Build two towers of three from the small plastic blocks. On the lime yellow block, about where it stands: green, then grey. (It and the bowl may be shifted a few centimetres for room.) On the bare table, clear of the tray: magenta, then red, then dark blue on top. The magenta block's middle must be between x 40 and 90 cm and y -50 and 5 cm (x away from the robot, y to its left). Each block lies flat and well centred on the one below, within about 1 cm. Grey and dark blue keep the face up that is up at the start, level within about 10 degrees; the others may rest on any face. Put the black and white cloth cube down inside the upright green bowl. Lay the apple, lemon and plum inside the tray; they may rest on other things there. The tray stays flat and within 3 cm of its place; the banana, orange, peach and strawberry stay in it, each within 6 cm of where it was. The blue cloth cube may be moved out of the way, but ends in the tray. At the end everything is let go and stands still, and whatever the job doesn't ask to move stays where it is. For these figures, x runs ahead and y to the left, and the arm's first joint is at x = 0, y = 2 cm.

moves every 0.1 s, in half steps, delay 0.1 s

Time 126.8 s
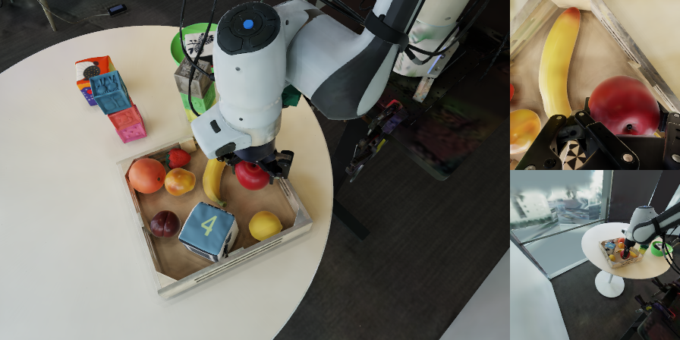C563 R500652326501600499595499470072e568512388

R485526488
R487524488
R487524488
R487524488
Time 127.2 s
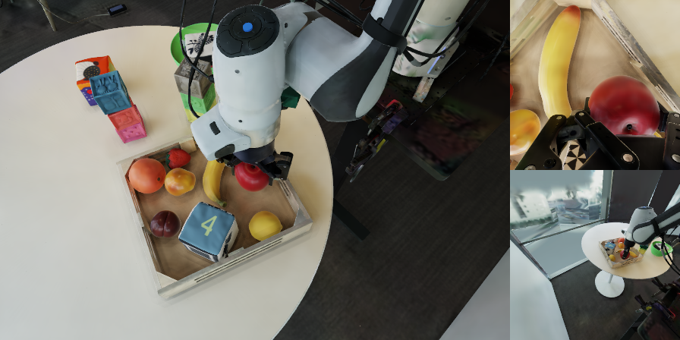C563 R500653325500600499595499469072e567512387

R489522489
R493518491
R497510494
hold
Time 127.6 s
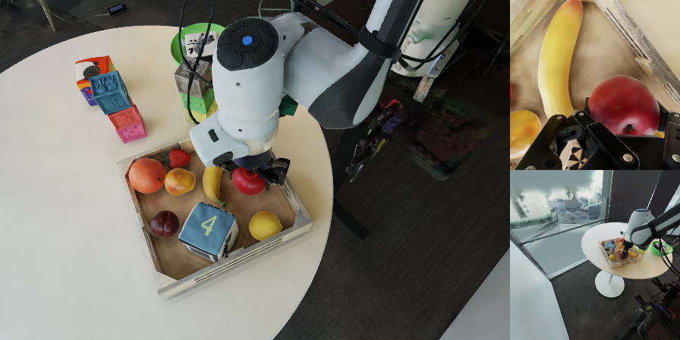C563 R498656324499600500595501468072e565514386

R500496500
R502492502
R501494504
R503494504
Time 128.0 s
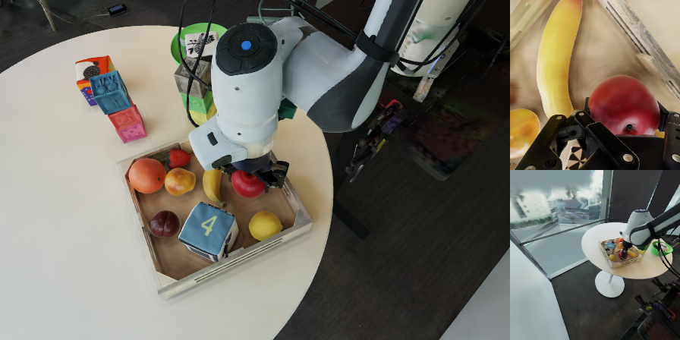C563 R498656323499600500595501468072e564515385

R503494506
R503494504
R503494504
R503496504
R503496504
R505496505
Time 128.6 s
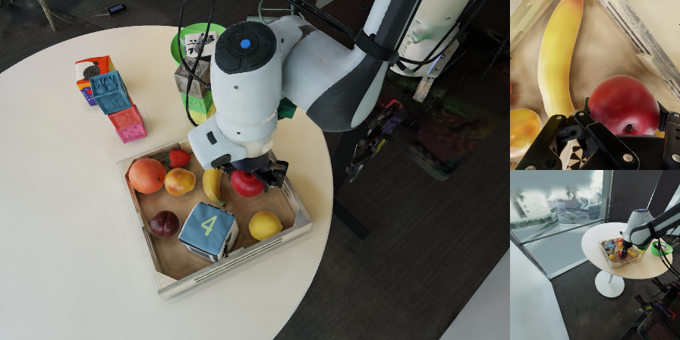C563 R498656323499600500595501468072e564515386

R505498505
R505500505
R503500504
R504500502
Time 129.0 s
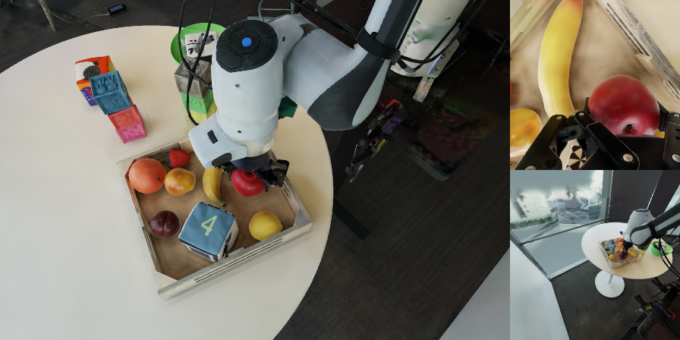C563 R498655324499600500595501468072e565514386

hold
hold
hold
hold
R500500500500500498516
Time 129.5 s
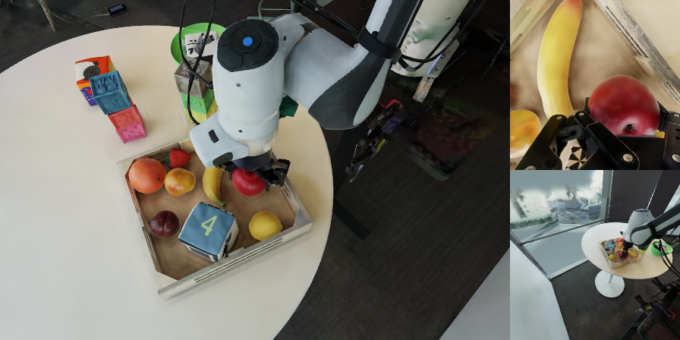C563 R498655324499600500595501468072e565514386

R500498500500500498516
R498496500500500500516
R498494498500500500509
R498474498
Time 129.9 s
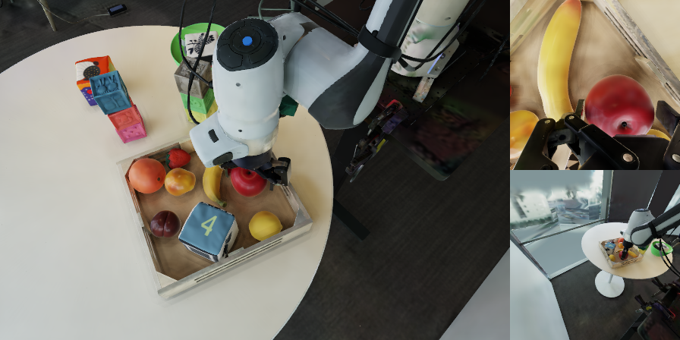C563 R498655324499600500595501468088e565514386

R500454500
R498422500
R498396498
R498396498
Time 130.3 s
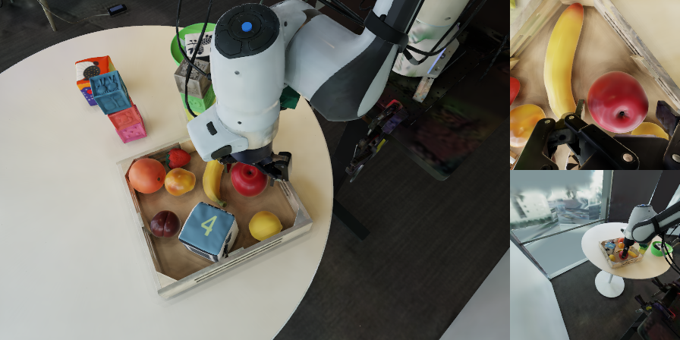C563 R498649325499600501595501468088e568511388

R500404496
R500442496
R501474494
R501498494
